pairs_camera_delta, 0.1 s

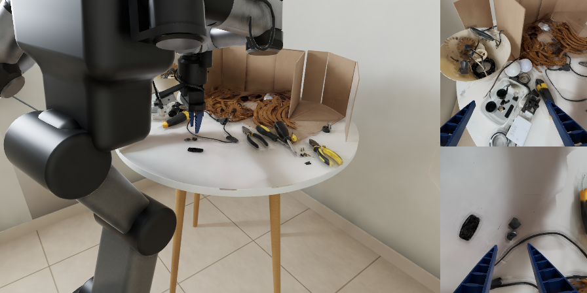R -83 -66 1084, -3 86 52, -37 -49 79, 44. L -283 -287 1187, 66 29 70, 60 36 -71, 101. Camera 525, 0 -87 -49

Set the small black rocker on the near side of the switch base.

R: position x=-2 y=+4 z=+3 rotation rx=-1.4 ry=-2.1 rz=-3.0 grip=-1
